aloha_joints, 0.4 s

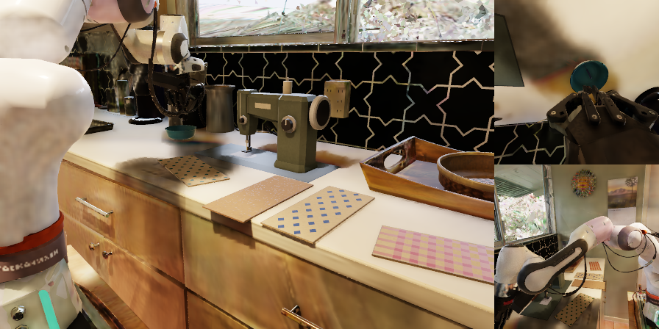R joints 38 42 3 -72 0 133 25, 625 533 88, 20 21 -96, -26 95 15, 20. Camera -74 -563 293, 65 70 -29, 73 -68 0
[0.665, 0.735, 0.046, -1.265, -0.008, 2.319, 0.434, 0.22]

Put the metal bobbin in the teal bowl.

[0.693, 0.798, 0.025, -1.174, -0.033, 2.279, 0.474, 0.00]
